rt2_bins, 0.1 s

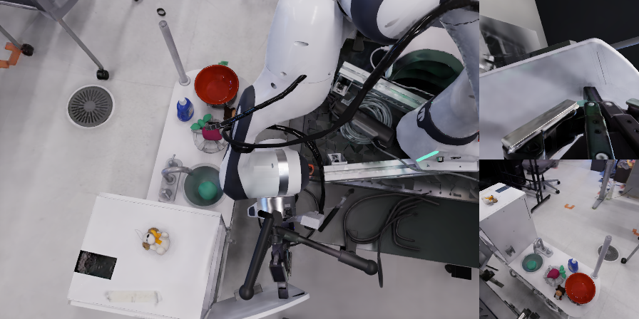R 284 447 363, -27 94 -19, 24 26 93, 0. Camera 396 396 1221, 6 -26 -96, -98 -21 0

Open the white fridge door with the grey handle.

0 128 128 128 128 128 128 254
